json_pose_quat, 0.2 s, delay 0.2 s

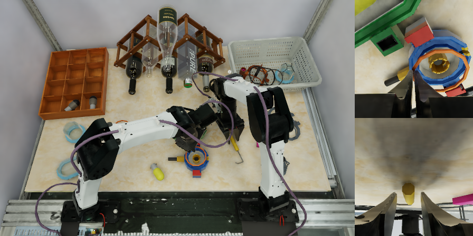R 273 -214 14, -29 -9 -95, 34 -94 -1, 32. L 216 -41 59, 23 -15 -96, -53 -85 1, 3. Camera -153 -37 957, 48 4 -87, 0 -100 -4
{"right": {"position": [0.273, -0.214, 0.014], "rotation": [0.022, 0.973, 0.169, -0.154], "gripper": 0.032}, "left": {"position": [0.216, -0.041, 0.059], "rotation": [0.041, 0.952, -0.274, 0.131], "gripper": 0.003}}

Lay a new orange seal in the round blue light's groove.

{"right": {"position": [0.277, -0.212, 0.051], "rotation": [0.021, 0.975, 0.169, -0.145]}, "left": {"position": [0.214, -0.044, 0.043], "rotation": [0.038, 0.954, -0.271, 0.120], "gripper": 0.000}}
